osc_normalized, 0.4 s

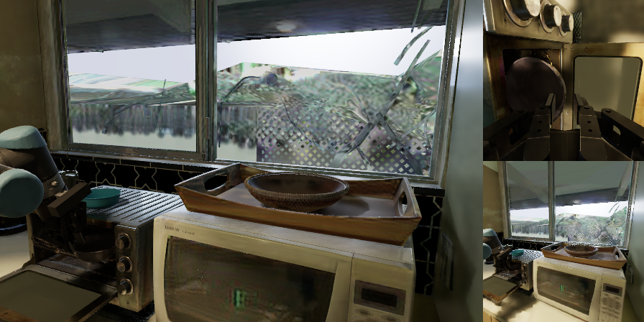R 473 126 217, 37 5 -93, -92 -11 -38, 24. Camera 25 -595 546, 86 48 -16, 49 -87 1

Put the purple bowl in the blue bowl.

[0.029, 0.008, -0.061, 0.000, 0.000, 0.000, 0.44]
